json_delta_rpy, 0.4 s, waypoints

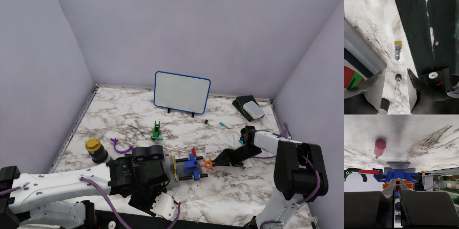R 277 -184 52, -12 57 -81, -97 -26 -4, 7. L 76 88 119, -11 -33 -94, -94 33 0, 37. Camera -77 5 810, 63 4 -78, 9 -100 3

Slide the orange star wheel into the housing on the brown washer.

{"right": {"position": {"x": -3.3, "y": 7.8, "z": 11.5}, "rotation": {"roll": 2.8, "pitch": 2.2, "yaw": -1.0}, "grip": 0.00}, "left": {"position": {"x": 0.2, "y": 0.1, "z": 0.0}, "grip": 0.41}}
